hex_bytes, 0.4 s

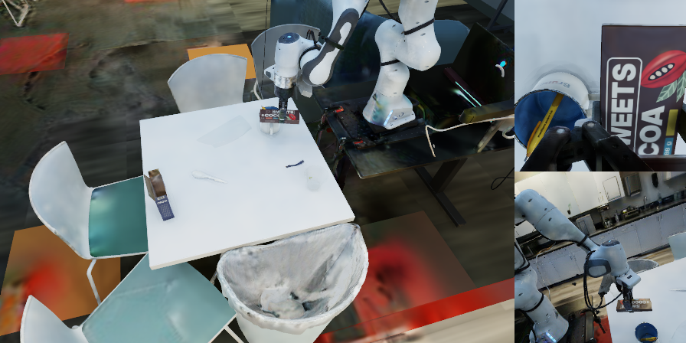R 107 904 1043, 0 100 0, -8 0 -100, 64. Camera 1058, 0 77 64, 100 0 0

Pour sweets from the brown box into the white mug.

80C7EA808800800800B9A
